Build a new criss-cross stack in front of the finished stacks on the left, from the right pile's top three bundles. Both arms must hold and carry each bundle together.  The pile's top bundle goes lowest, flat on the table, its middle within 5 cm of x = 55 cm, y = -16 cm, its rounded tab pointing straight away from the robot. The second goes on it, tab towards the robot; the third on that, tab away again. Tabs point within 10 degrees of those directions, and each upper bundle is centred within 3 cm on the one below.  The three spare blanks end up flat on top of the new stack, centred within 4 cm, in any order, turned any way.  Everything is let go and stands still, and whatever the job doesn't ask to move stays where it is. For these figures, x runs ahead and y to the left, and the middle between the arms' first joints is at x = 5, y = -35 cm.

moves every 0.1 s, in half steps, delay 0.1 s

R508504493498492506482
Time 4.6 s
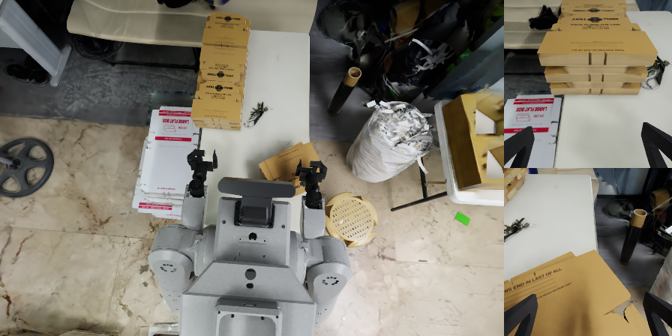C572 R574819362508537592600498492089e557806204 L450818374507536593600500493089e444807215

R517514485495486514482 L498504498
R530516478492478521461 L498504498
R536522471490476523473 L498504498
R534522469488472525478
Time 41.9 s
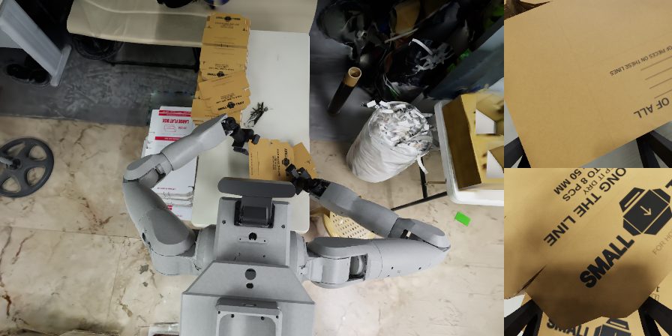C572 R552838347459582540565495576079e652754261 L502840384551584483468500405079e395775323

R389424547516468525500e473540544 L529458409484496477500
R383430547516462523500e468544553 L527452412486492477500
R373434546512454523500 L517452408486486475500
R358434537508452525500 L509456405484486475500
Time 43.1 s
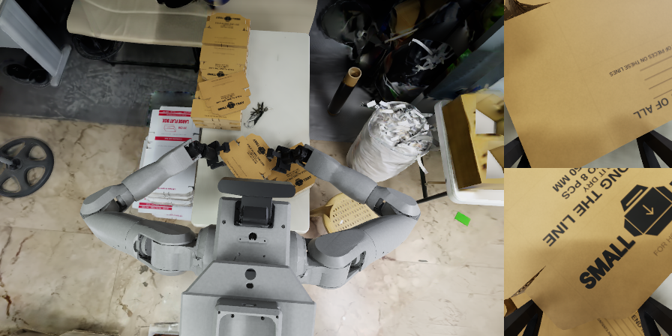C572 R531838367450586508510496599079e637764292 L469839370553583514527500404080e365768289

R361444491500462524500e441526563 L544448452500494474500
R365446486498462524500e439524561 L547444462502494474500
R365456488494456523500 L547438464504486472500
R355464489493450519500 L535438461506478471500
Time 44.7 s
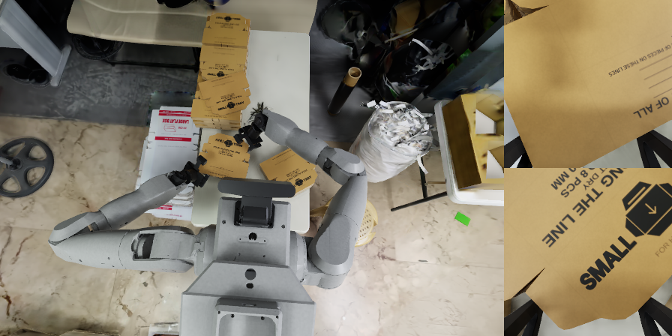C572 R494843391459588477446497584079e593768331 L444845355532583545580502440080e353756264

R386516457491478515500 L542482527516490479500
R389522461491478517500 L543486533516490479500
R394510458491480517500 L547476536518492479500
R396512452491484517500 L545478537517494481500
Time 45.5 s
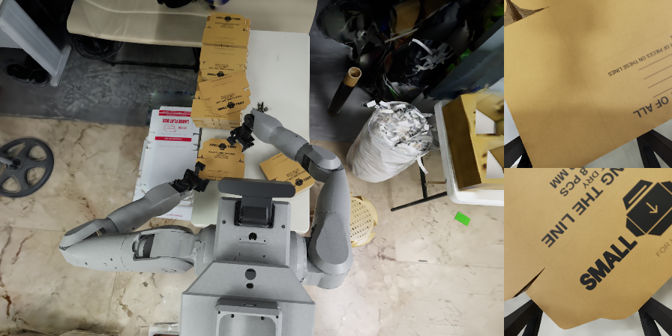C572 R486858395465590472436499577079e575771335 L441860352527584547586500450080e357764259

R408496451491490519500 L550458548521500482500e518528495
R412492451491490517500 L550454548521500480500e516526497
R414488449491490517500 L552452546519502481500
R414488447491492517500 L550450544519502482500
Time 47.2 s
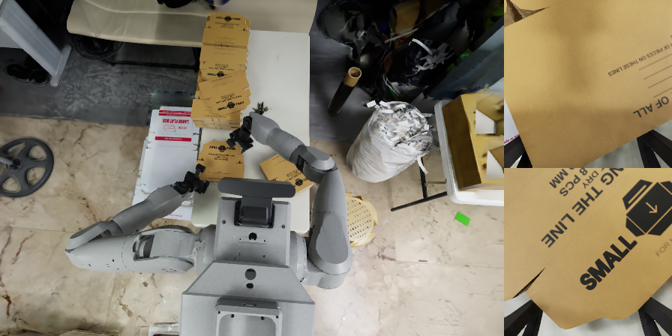C572 R486863395466590472435499576079e570773334 L441865352527584547587500451080e359768257

R417484444491492519500e475518490 L548446544517502485500
R435488461493494515500 L537460533513502487500
R454494475497494510500 L528472524507500491500
R475496492500496506500 L517486513504500496500
R496498506502498502500 L506498504502502498500
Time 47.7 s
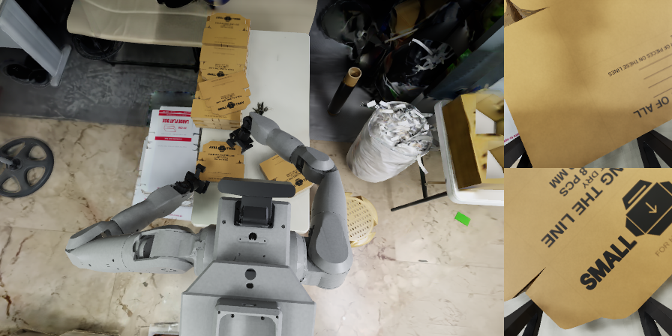C572 R485864395466590472435499576079e570774334 L441866351526585546587500451080e359768257

R498496506502498500500 L506496506
R505494512502500500514 L500496502502502498511
R516496519502502500512 L495502492500502500511
R515480517500502498508 L491486493500500502507
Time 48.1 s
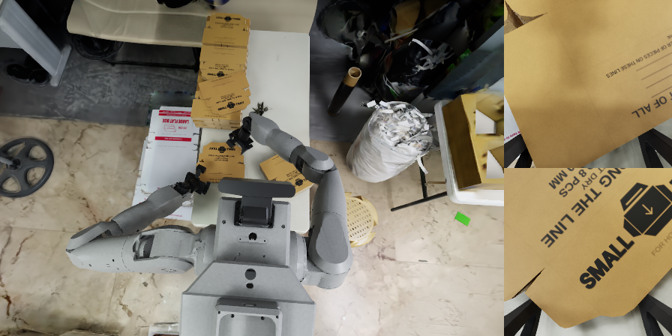C572 R485864395465590472434498575088e570773334 L442866351528584546587498451089e359768257

R515468511 L492468495
R522428498500506500500 L508428501502510500500
R537398491502512502500 L525400506502518500500
R563394485500516502500e619478481 L547392512502528502500e480466526
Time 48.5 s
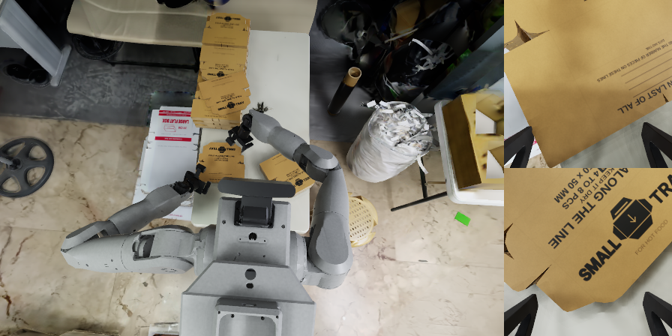C572 R485852393464589473435497576089e578770334 L444855349531584545585497447090e357764258

R560434493500514500500e585490479 L531434516502520502500e493486519
R563446483498514500500 L539438517502522502500
R542476477498508496500 L526464504500514500500
R536466471498508500500 L535466507502518500500
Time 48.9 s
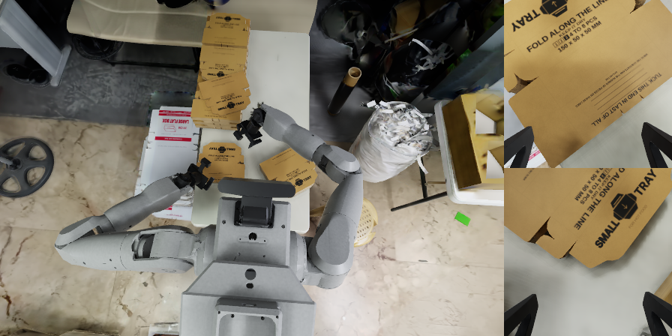C572 R497838392462589476442497582089e594767331 L452843351537584539576497435090e355760263

R544460478500514500500 L539468517504520502500
R554448474500516502500 L546466521502524502500
R551468486500512500500 L534470521504516500500
R559488483500514500500 L537480517504518500500
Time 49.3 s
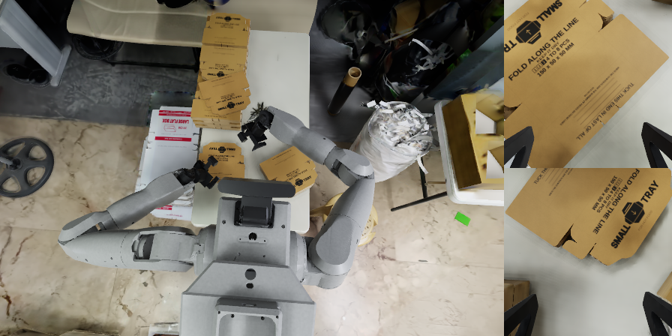C572 R504829388459589480449496586089e605764327 L460837354542583535567498425090e356762267

R562492473498518502500 L541494513502522502500e513514541
R567492459496520502500 L553500512500526500500e520520549
R560502473498516500500 L534490527504516502500
R562512477498516500500e550508448 L531490534506516502500
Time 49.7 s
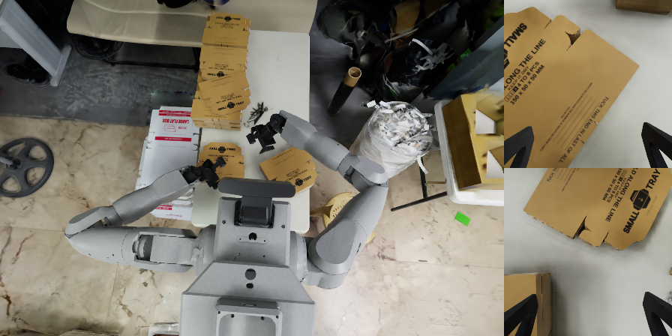C572 R514827383456588484459496591089e617764319 L468837353547584528555497416090e359766273

R562516471498518502500e551512440 L540500521504522502500
R567524457498520502500 L547508516500524502500
R559528465496516498500 L534500519502516500500
R564524471496516498500 L534496523504516500500e516504545
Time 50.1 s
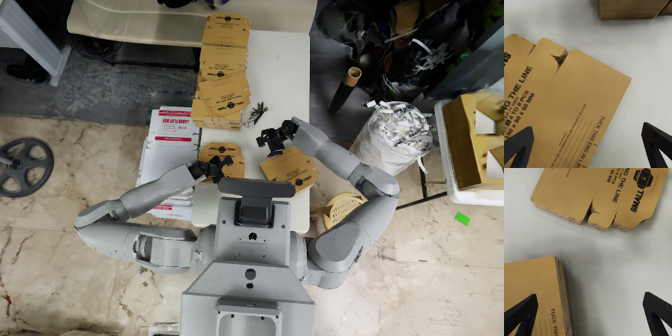C572 R525830377453587489469495595089e626764309 L477838355551583521542497409090e363770280

R562520471498518500500 L540502519504520502500e520506553
R567516465498520502500 L546506523502526502500
R560520473498516500500 L537494531506518500500
R564526469496516500500 L540492529506516498500
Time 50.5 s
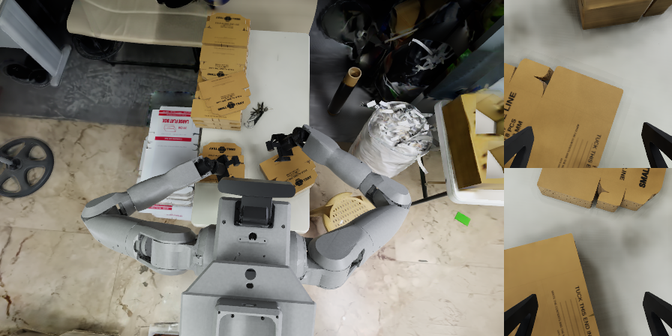C572 R535831374451587495479494598089e634763299 L485840357553584514529497404090e367772288

R562524467496518502500 L542502519504520500500
R567522461496520502500 L545510515500524502500
R560522469498516498500 L538498521504516500500
R564522469498516498500e530492444 L540492525504516498500
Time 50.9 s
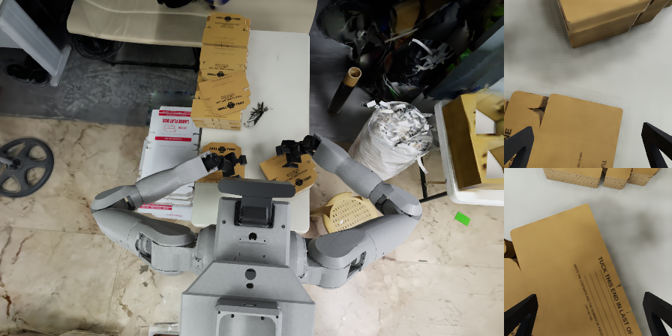C572 R546835368449586499490495599089e641761288 L493841358555583506515497401090e373775296

R564518469498518500500e531490437 L542502519504520500500
R567524459496520502500 L544508521502524502500
R557528459494514500500 L538500519504516500500e528500546
R561522465496514498500 L540492519504516498500
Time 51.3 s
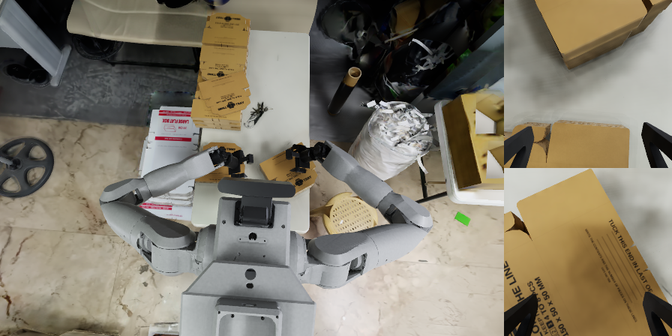C572 R557838363448585504501496600089e647758278 L501842359555583499501498400090e379776304

R564512469498518500500 L540494521502520500500
R569508465500520502500 L544498523502524502500
R564512469498516500500 L538496523504516500500
R563514465496516498500 L543490517504518498500
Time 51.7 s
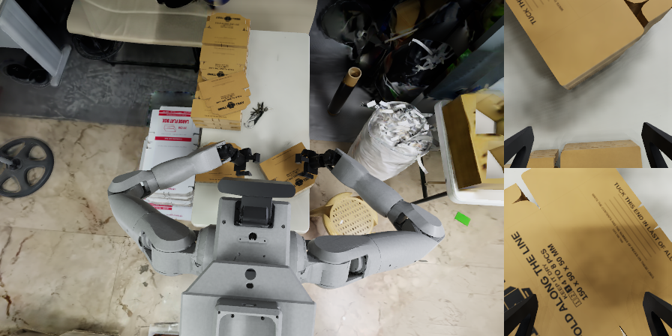C572 R568839359448584511513495599089e652752269 L508842362555583493488499401090e385776313

R559506465498516500500 L541492513502522500500
R559502463498516502500 L537496517502520502500
R562502469496516500500 L538490523504516500500
R541502483498510498500 L523490516504510500500
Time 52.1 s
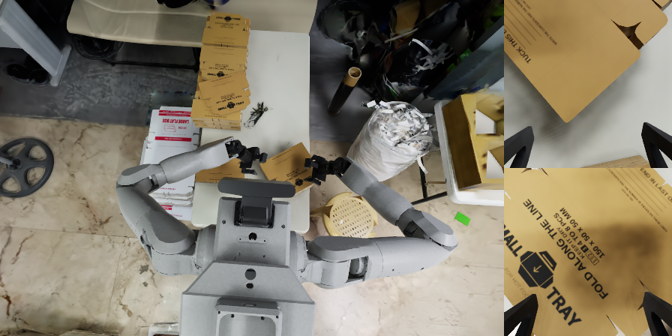C572 R577839353447584515523497597089e655746262 L516841363554583485475499403090e392776319

R529500486498508498500 L515496511502508502500
R521500486500508500500 L513498507500508502500
R525500482498506500500 L511502507502508502500
R529502484498506500500 L513496511504506500500
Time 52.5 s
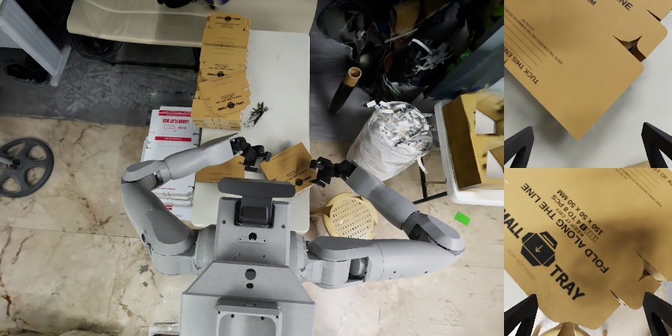C572 R581838351448583517527497596089e657742259 L519841363552583482470499405090e396776323

R525502488498506500500 L513494509502506500500
R521502488500506500500 L509498509502506500500
R519502488 L507500510
R521502488498506498500 L507500508502504502500
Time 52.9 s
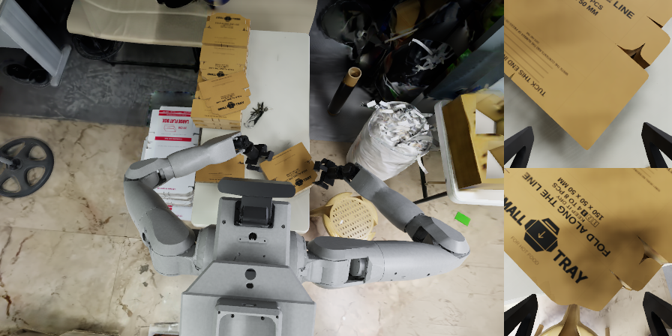C572 R584838350448583519529496596089e658739257 L521840364553583481466500406090e398776325

R517502491498506500500 L504500506500506502500
R510502493 L503500508
R506502494 L501498508
R504502496 L496500506
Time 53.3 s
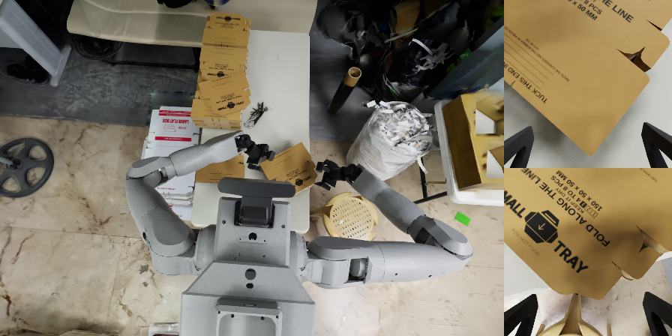C572 R586838349448583520531497595089e659738255 L523839364552583479464499407090e399776326

R504502496 L496502504
R506502496 L496502504
R504502496 L496502504
L496500502
hold
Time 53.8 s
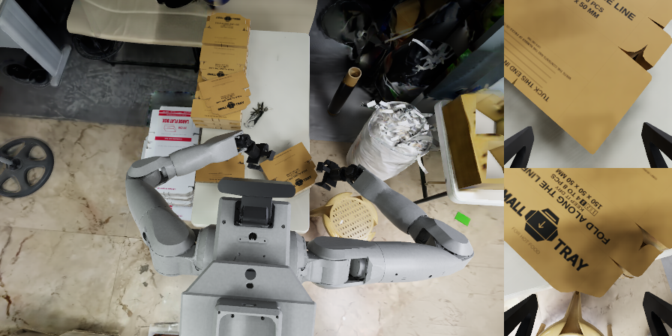C572 R586838349448583520532497595089e659738255 L522840365552583480464500407090e400776326

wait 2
R498530496498498498500 L500528498500498500500
R495560492 L500558496
R495552492 L498550496
R485542493498498502493 L505544486498498502495
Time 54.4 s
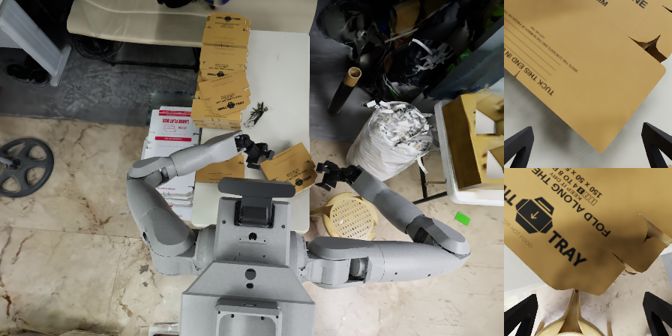C572 R587846348449584519532498595089e658741256 L521846367551584481465500406090e400777325

R484532503500498502493 L511536489500498500495
R490524507500500500495 L520524494
R486514505 L515516493
R480500506 L515506491
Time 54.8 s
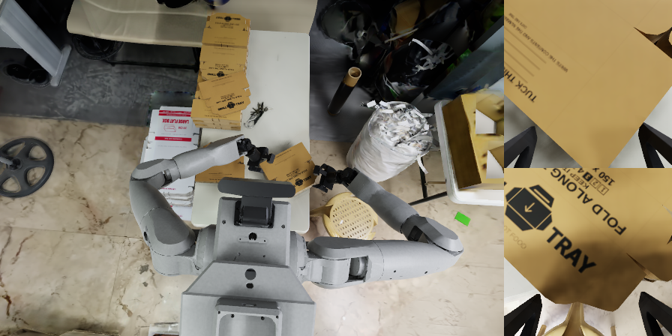C572 R585850348448584519532498595082e657744258 L524850365552584481465500406084e402779324

R480496506500498502500 L515500489498502498500
R468490504502496506500 L523496480498504496500
R456486503503494508500 L528492474498504494500
R440478503503492512500 L537488465495504492500
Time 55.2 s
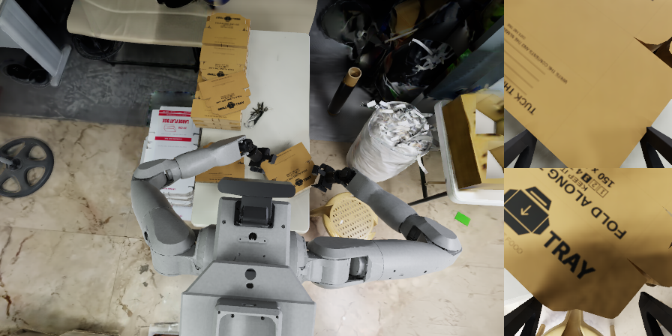C572 R585850349450584519532498595082e656745258 L525850364552583481465501406084e404780325

R424470504505490518500 L545482458493506490500
R412466503506488524500 L554476450493508487500
R400460502506488528500 L566470443491510483500e523524490
R400456504508486527495 L566466445493512483494
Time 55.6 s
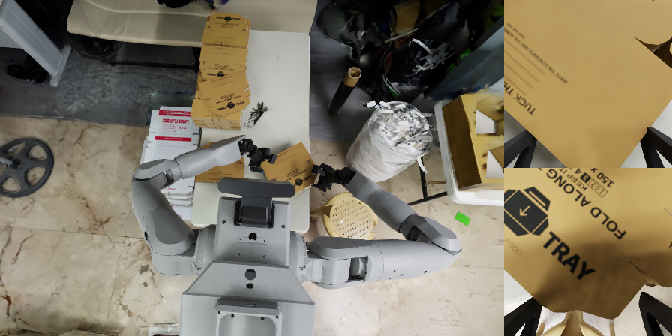C572 R585850349450585520533497594082e656745258 L525850364552584481465500406085e404780324

R400452506508486527495 L568462449492512481494
R400440506508484527500 L569448453494512480495
R398430508510484529500 L571434454494512478505
R400422506510484529500 L571428452494512480500
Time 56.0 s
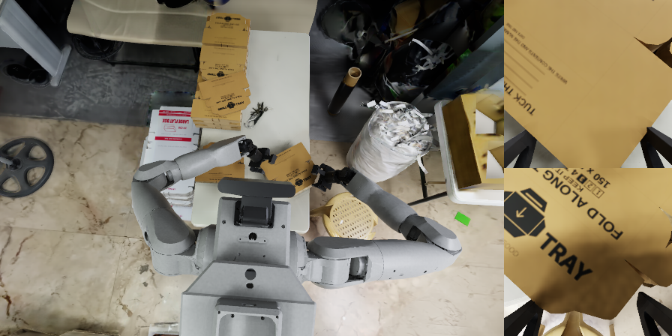C572 R584849349450584520533497594079e656745258 L525850364551584480465499406085e404781323

R404418507510484527500 L569424455494512478500
R404424509510486527500 L571430452494512478500
R405430511510486525500e494516506 L569432455494512478500
R404440509508486525500 L571438452494512478500
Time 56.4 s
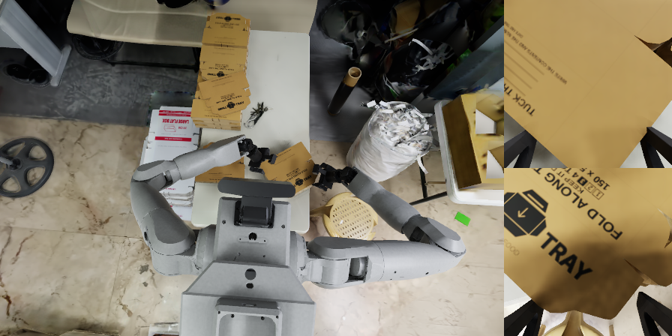C572 R584844349449584520532497595078e657743257 L524847363551584480465499406085e403781323

R404450503508486527500 L570444450494514478500
R406456501508488527500 L572448448494514478500
R406456503508488525500 L572448448494514478500
R406454505508486525500 L572446450494512478500
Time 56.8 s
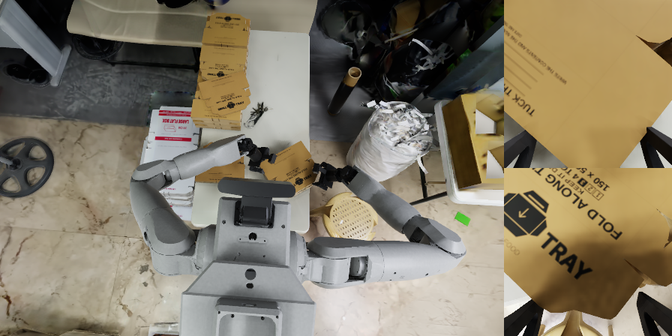C572 R584844349449584520532497595078e657743256 L524847363551584480466499406085e402780324

R406454507508486525500 L573446452494512478500
R406454505508488525500 L573446452494514478500
R406454507508488525500 L573446452494514478500
R400452508508488525500 L567446455494514478500
R396452506508490527500 L561446455494514478500
R378450507510492527500 L547448460494518478500
R364450509510494527500 L533450465494520478500
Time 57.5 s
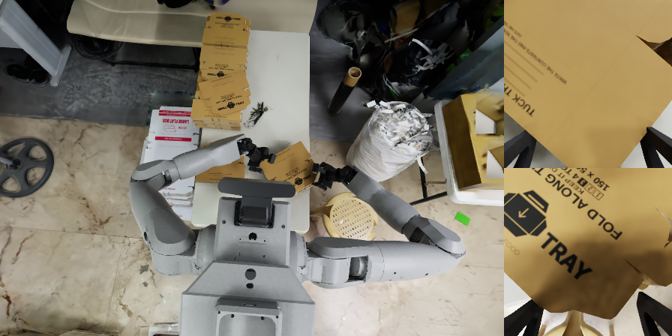C572 R582844349449584520533497594079e657744257 L522846364550584480465499406085e401779324

R344448508510498529500 L516452475494524480500
R362448509510496529500 L532452467494520480500
R356446509512496529500 L528454470494520480500
R351442514514498529500 L520458470492522481500
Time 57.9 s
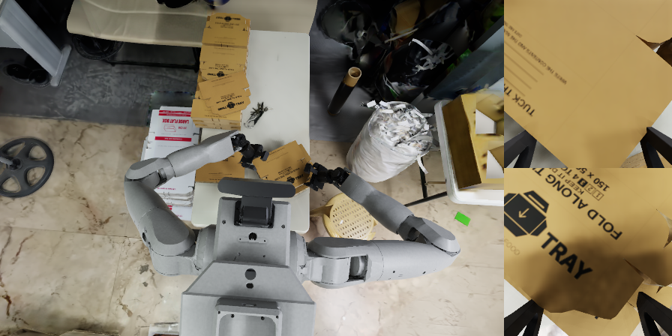C572 R573844349449583524538497592079e655748258 L514846367548585478459499409085e397776324

R362442511512496529500 L532458467492520479500
R355440515512498529500 L524458470492520481500
R367438518514496527500 L536460467494520480500
R351438516514500529500 L522460474492522481500
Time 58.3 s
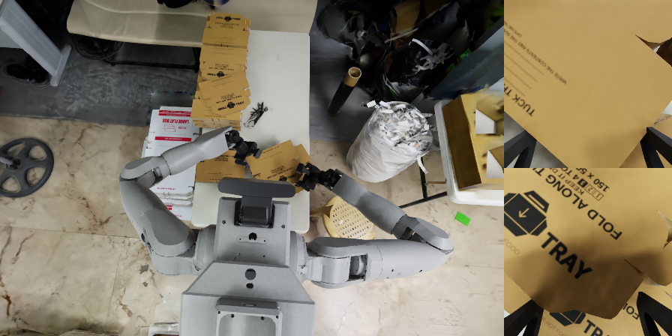C572 R562844349450582528544496590078e653753259 L505846371546585475454499411085e393773324

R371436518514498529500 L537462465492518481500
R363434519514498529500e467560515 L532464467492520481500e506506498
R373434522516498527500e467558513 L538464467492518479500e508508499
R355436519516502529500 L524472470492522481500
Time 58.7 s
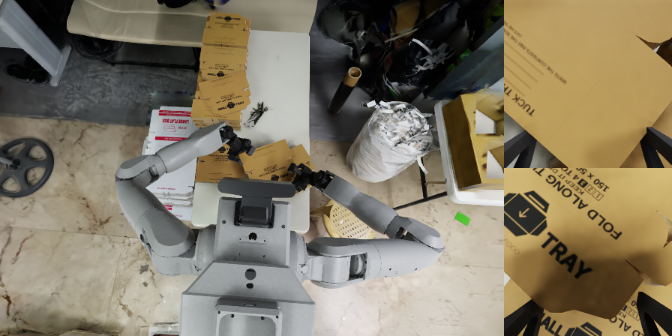C572 R552844350451581533550495587078e649760260 L496845376544586473448500414085e391770324

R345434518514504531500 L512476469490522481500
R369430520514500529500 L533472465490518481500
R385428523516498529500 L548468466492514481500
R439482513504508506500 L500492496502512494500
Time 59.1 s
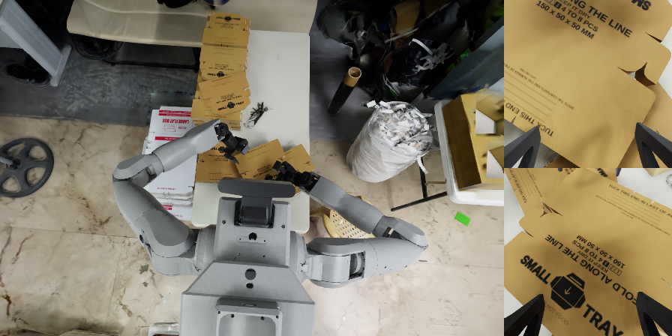C572 R527831353437567539551497586078e642771263 L500841370549579463438501421078e389769324

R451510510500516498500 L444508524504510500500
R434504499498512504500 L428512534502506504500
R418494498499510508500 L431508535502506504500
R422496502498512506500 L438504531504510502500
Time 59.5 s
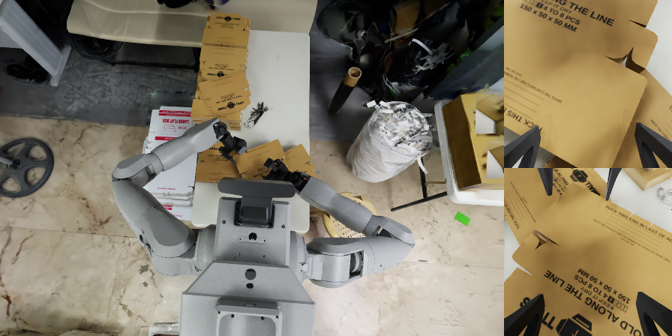C572 R518833355442568546560497580078e635780264 L488843374545580461433501426078e389768324

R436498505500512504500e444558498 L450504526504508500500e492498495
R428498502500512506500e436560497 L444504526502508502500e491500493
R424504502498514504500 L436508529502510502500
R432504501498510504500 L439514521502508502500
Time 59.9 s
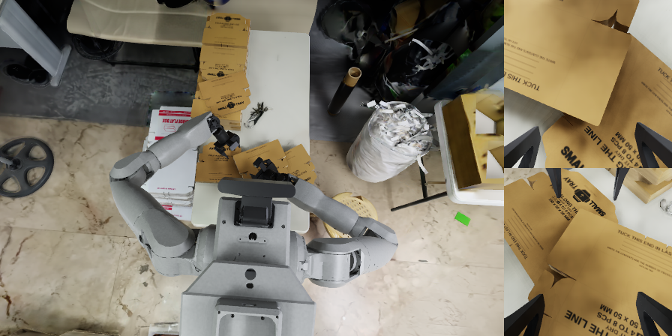C572 R507833356447567552568496573078e624790264 L479842380542581459427504432078e387767324

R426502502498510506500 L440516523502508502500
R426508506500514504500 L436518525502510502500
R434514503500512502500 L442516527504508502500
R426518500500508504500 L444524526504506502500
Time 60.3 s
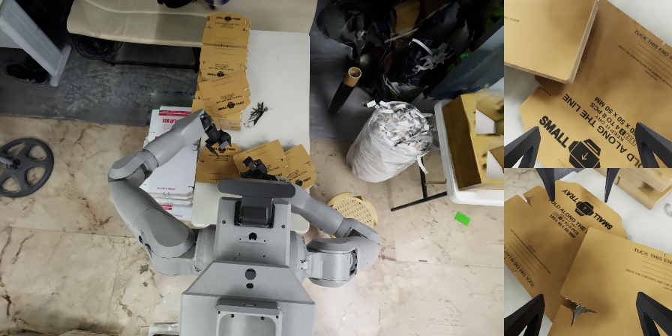C572 R494835358450565557574498567078e611800264 L468846384539582458422504437078e386766324

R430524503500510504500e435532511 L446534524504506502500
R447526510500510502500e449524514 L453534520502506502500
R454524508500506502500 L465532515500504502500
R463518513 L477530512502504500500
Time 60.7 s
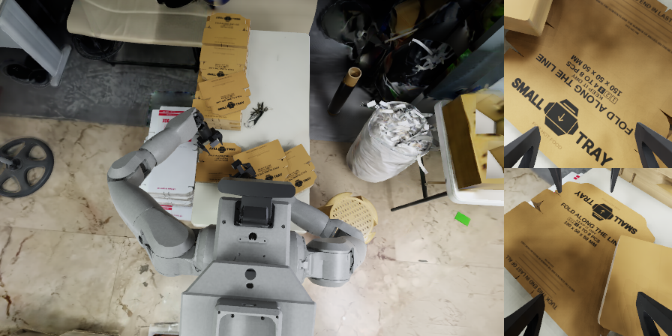C572 R483841356452566558578500563078e600806265 L457852388536584458420504440078e387766324

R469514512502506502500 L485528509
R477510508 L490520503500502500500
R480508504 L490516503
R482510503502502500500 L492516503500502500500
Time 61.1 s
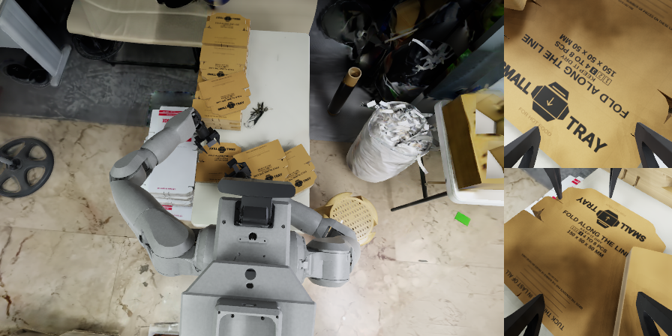C572 R479843359453565561579500561078e595808266 L454855390535584458419505442078e388767325

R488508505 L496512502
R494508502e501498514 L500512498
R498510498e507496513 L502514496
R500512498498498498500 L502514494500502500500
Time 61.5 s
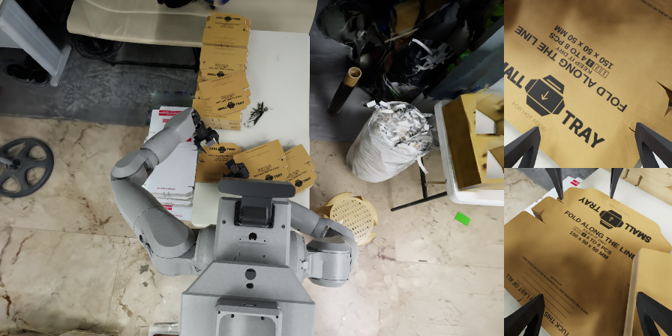C572 R476845357454564561580500561078e594808266 L453857391534584459418505443078e389767325

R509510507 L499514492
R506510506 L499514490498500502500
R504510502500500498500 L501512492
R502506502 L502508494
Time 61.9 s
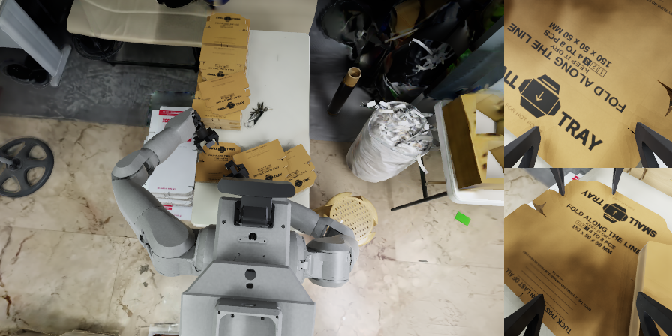C572 R478847358455565561580500560078e594808267 L453859390533585458417504444078e389768325

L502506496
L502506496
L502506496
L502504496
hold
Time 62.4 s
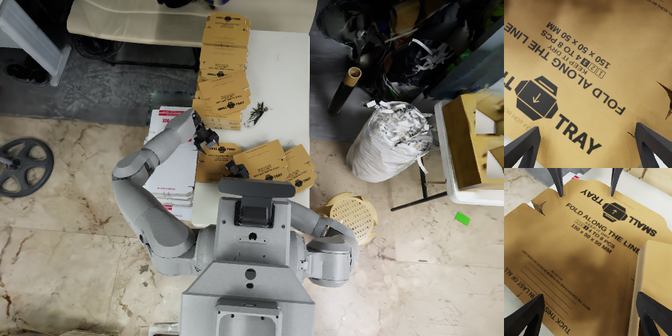C572 R478847358455565561580500560078e594808267 L453859389533585458418504443078e389768325

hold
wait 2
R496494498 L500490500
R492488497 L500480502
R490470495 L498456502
